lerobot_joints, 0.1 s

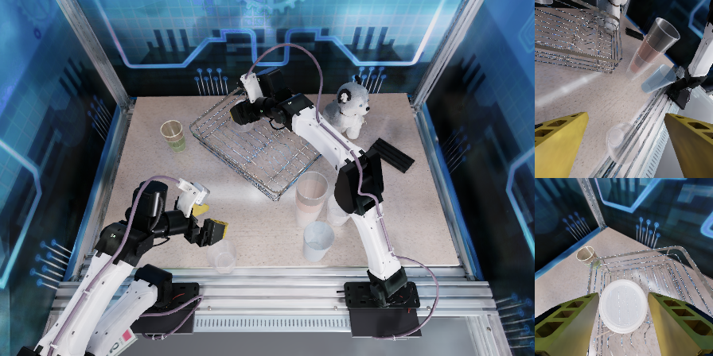R joints 34 132 128 -32 -12 0, 508 82 225, 53 62 -58, 68 -72 -14, 59. L joints -22 35 38 -45 33 -1, 155 144 209, 37 -73 -57, -68 -63 37, 92. Camera -173 3 961, 51 1 -86, 0 -100 -1
{"right_j1.pos": 34.2, "right_j2.pos": 131.9, "right_j3.pos": 127.9, "right_j4.pos": -32.3, "right_j5.pos": -12.1, "right_j6.pos": 0.5, "right_grip.pos": 64, "left_j1.pos": -21.8, "left_j2.pos": 34.6, "left_j3.pos": 37.9, "left_j4.pos": -44.8, "left_j5.pos": 33.2, "left_j6.pos": -1.2, "left_grip.pos": 99}

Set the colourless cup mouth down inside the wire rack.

{"right_j1.pos": 34.8, "right_j2.pos": 134.1, "right_j3.pos": 128.7, "right_j4.pos": -32.7, "right_j5.pos": -9.3, "right_j6.pos": -8.3, "right_grip.pos": 50, "left_j1.pos": -35.7, "left_j2.pos": 33.5, "left_j3.pos": 36.3, "left_j4.pos": -50.8, "left_j5.pos": 18.7, "left_j6.pos": 2.8, "left_grip.pos": 100}
